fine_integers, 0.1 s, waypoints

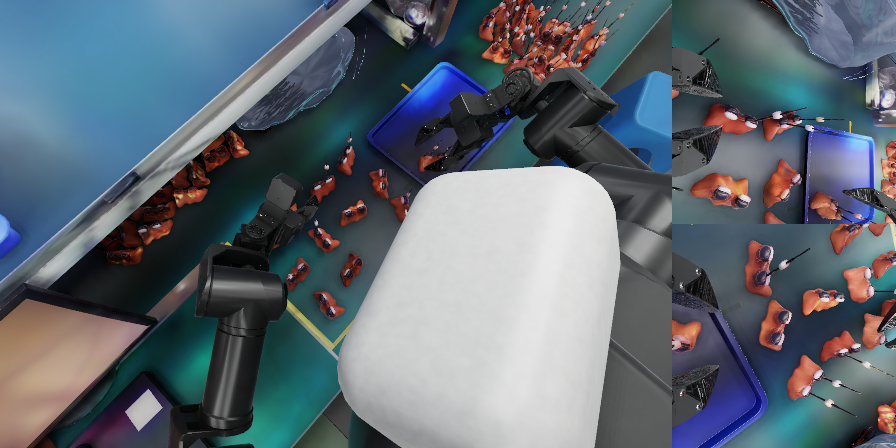R 271 -365 75, 33 45 -83, 88 -46 10, 54. L 402 -109 78, 20 -72 -67, -98 -19 -10, 28. Camera 158 52 860, 18 -19 -96, -73 -69 0
27128,-36488,7526,-23797,-14948,-8027,5435,40243,-10868,7821,19062,-16437,9420,2820

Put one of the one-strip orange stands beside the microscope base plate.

27063,-36509,7618,-23749,-15028,-8053,5542,40287,-14124,6621,18537,-16800,9275,5959
